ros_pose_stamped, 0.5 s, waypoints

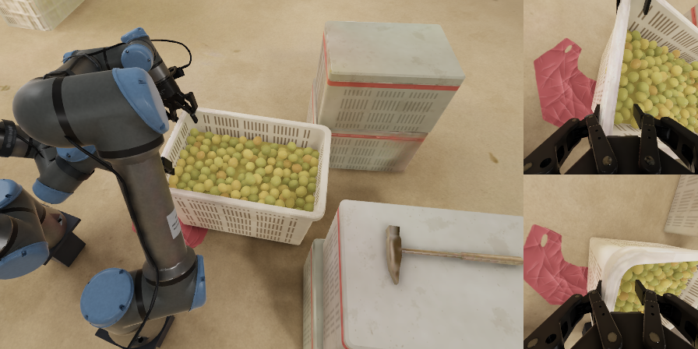R 539 61 281, 0 -47 -88, 52 -76 40, 57. L 332 -26 286, 49 -9 -86, 52 -76 38, 57. Camera 42 -585 1073, 48 32 -82, 56 -83 0
right_pose: {position: {x: 0.5390, y: 0.0615, z: 0.2810}, orientation: {x: 0.935, y: 0.260, z: -0.065, w: 0.233}}
right_gripper: {position: 0.0567}
left_pose: {position: {x: 0.3323, y: -0.0263, z: 0.2862}, orientation: {x: 0.911, y: 0.319, z: 0.225, w: 0.130}}
left_gripper: {position: 0.0568}

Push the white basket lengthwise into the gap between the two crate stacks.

right_pose: {position: {x: 0.5419, y: 0.0534, z: 0.2873}, orientation: {x: 0.934, y: 0.259, z: -0.062, w: 0.237}}
right_gripper: {position: 0.0564}
left_pose: {position: {x: 0.3348, y: -0.0321, z: 0.2924}, orientation: {x: 0.910, y: 0.318, z: 0.228, w: 0.137}}
left_gripper: {position: 0.0562}
